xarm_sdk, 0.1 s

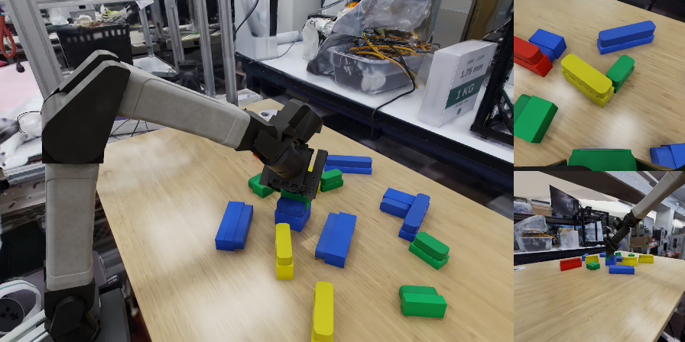R 465 83 70, 56 43 -71, 60 -80 0, 74. Camera 161 -406 514, 34 76 -55, 90 -43 -5
arm.set_servo_cartesian([465.4, 83.3, 70.0, 179.9, -45.1, 37.3])
arm.set_gripper_position(846)

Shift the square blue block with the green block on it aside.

arm.set_servo_cartesian([466.9, 81.7, 71.1, 179.7, -44.8, 36.2])
